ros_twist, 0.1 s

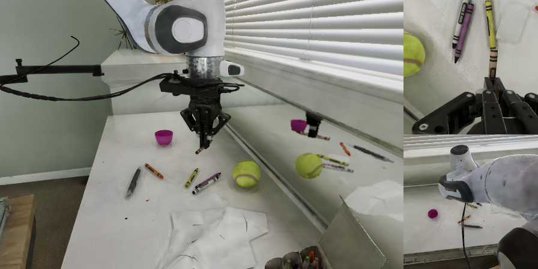R 561 71 74, 0 0 -100, -61 79 0, 8. Camera 286 -483 344, 40 84 -37, 90 -43 0

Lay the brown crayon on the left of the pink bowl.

twist: {linear: {x: -0.010, y: 0.096, z: 0.001}, angular: {x: 0.01, y: 0.00, z: -0.31}}
gripper: {position: 0.000}
